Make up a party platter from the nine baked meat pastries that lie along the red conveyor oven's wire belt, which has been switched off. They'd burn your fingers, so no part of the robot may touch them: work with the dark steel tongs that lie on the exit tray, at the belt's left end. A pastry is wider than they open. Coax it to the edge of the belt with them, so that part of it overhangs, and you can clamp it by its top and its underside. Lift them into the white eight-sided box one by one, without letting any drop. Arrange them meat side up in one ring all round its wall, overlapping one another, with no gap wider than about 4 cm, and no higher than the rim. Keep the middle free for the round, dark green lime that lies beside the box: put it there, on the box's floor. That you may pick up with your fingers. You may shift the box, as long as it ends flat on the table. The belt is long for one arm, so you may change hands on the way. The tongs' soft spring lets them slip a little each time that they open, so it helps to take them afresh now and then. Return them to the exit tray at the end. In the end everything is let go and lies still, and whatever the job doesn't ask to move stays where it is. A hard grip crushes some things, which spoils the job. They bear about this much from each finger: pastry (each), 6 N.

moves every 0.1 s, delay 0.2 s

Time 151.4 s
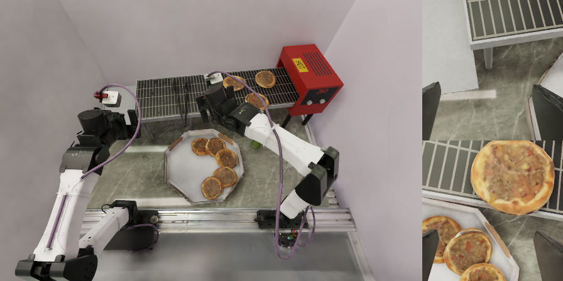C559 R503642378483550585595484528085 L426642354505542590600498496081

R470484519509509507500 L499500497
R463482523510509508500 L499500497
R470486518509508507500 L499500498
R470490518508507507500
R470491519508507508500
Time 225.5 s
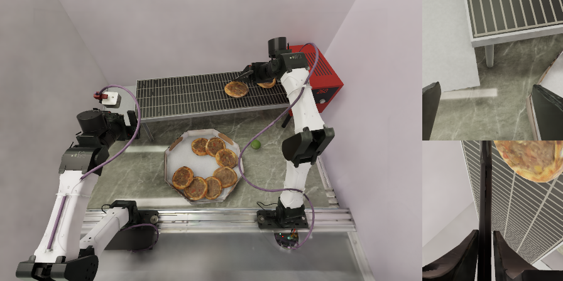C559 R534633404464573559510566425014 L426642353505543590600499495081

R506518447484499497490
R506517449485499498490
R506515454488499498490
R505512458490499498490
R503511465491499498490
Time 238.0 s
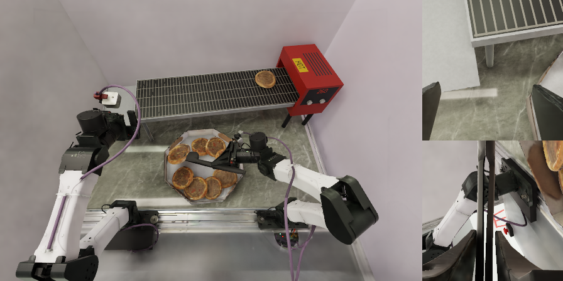C559 R502673326407535510533592480018 L426642353505543590600499495081

R491512501503499497500
R491509502504499498500
R491507503504498498500
R490506503504498499500
R490505503504498499500
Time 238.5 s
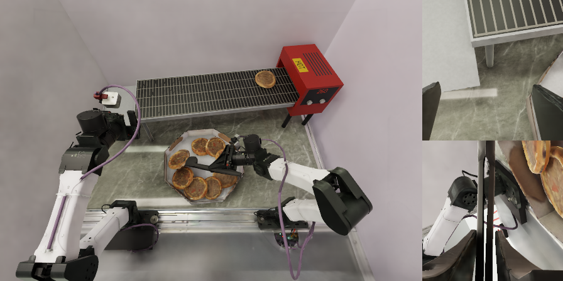C559 R501678326409541510538590478018 L426642353505543590600499495081

R492504502505498499500
R494502501505498500500
R495499501505498501500
R496499500505498501500
R496499500505498501500
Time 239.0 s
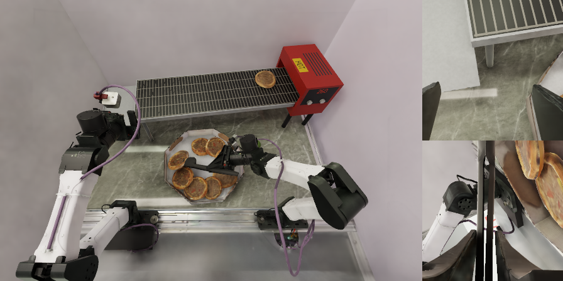C559 R499680327410543510540589477018 L426642353505543590600499495081

R496499500505497501500
R496499500504498501500
R497499501503498501500
R498498500
hold
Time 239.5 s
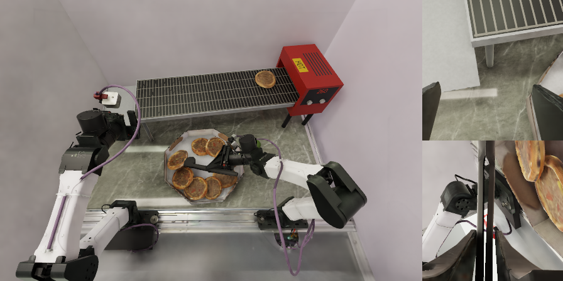C559 R498680327410542509540590481018 L426642353505543590600499495081

hold
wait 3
R499504499
R498507499
R496511499
R496513498
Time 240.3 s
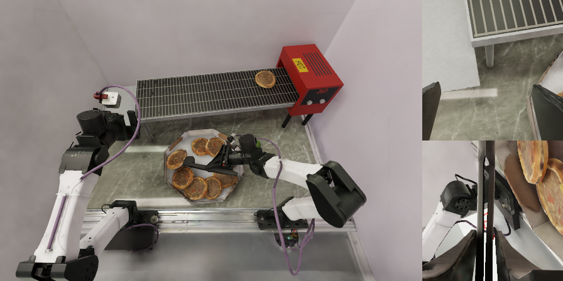C559 R498680327409541510539590483018 L426642353505543590600499495081

R498512498499501500514
R500512499499501500511
R505514497498502499509
R508517495496502498500
R514519492496502497500
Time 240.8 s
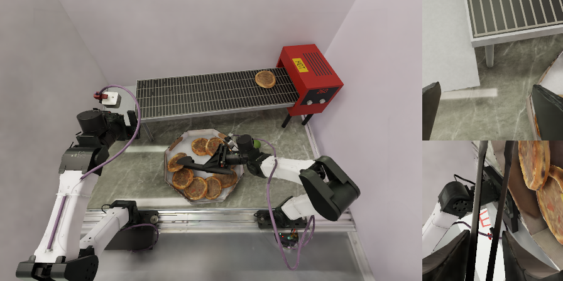C559 R495681328408539509538592486030 L426642353505543590600499495081

R518520490495502497500
R522519488496502497500
R524516488496501498500
R526510486
R527506485
